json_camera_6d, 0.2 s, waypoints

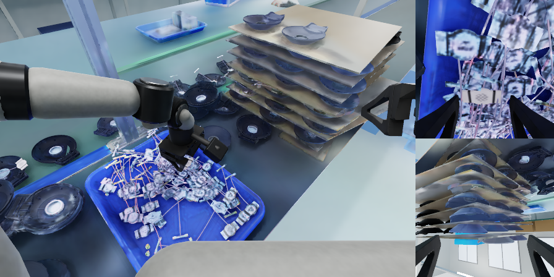R 301 -43 329, -5 -11 99, -100 0 -5, 89. L -60 59 541, -1 70 72, -47 63 -62, 52. Base. Camera 466, 0 -70 -72
{"right": {"position": [0.301, -0.043, 0.329], "rotation": [-0.009, 0.994, 0.112, -0.999, -0.003, -0.051], "gripper": 0.089}, "left": {"position": [-0.060, 0.059, 0.541], "rotation": [0.883, 0.344, -0.318, -0.468, 0.631, -0.618], "gripper": 0.052}, "base": [0.000, 0.000, 0.000]}

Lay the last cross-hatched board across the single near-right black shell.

{"right": {"position": [0.301, -0.043, 0.329], "rotation": [-0.009, 0.994, 0.112, -0.999, -0.003, -0.051], "gripper": 0.089}, "left": {"position": [-0.060, 0.061, 0.542], "rotation": [0.883, 0.344, -0.321, -0.470, 0.630, -0.619], "gripper": 0.053}, "base": [0.000, 0.000, 0.001]}
